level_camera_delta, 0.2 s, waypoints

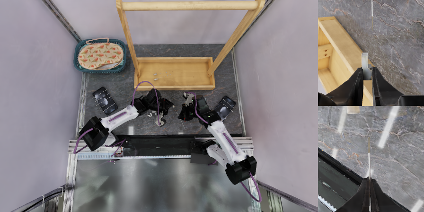R 132 879 128, -58 78 23, 80 50 33, 0. L 80 869 193, 84 53 -13, -54 79 -28, 8. Camera 1004, 0 98 21, 100 0 0

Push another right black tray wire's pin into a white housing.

R495489512505501501499 L499503500499500501492
